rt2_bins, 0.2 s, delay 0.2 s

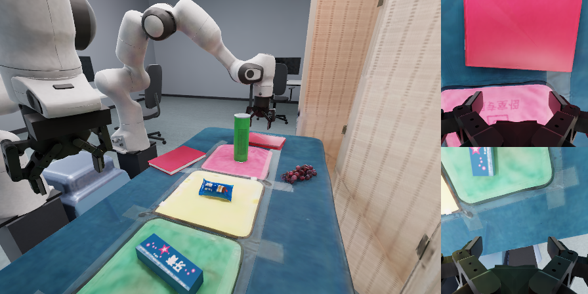R 409 -299 224, -20 5 -98, -24 -97 0, 85. L 598 482 117, -2 1 -100, 100 -3 -2, 85. Camera 786 -492 425, -35 85 -40, 93 38 0

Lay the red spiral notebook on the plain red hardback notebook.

0 128 128 128 128 128 128 1 128 127 113 128 128 128 0
